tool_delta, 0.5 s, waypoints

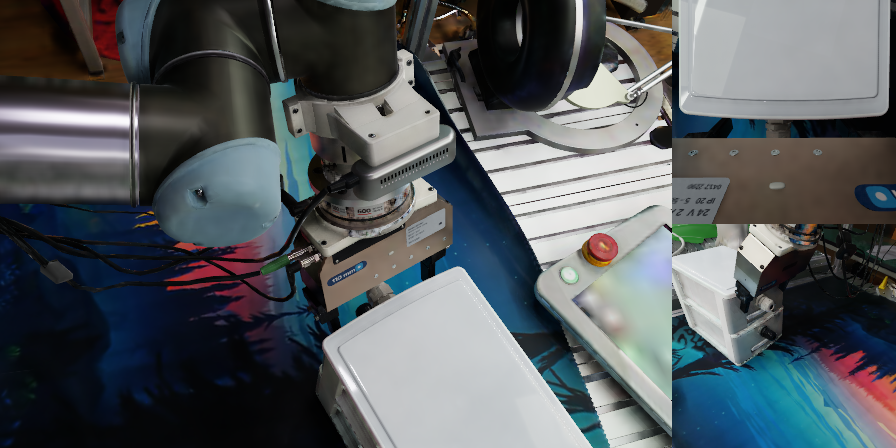R 85 633 239, 19 93 -32, -86 0 -51, 108. Camera 803, 5 89 46, 100 -6 0

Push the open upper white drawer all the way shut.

R493499486500500500500
